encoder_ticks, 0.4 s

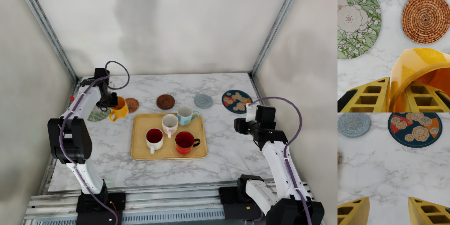R joints -8 51 41 -35 -5 -6, 276 -331 161, 69 -2 -72, -3 -100 0, 39. L joints -2 103 88 -53 -3 -5, 421 286 139, 36 2 -93, 5 -100 0, 9. Camera -166 36 897, 57 -4 -82, -5 -100 1
1962,2633,2510,1650,1988,1985,39,2022,3223,3048,1445,2017,1989,9

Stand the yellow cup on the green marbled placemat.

1962,2633,2510,1650,1988,1985,38,2161,3403,3279,1369,1998,1924,0
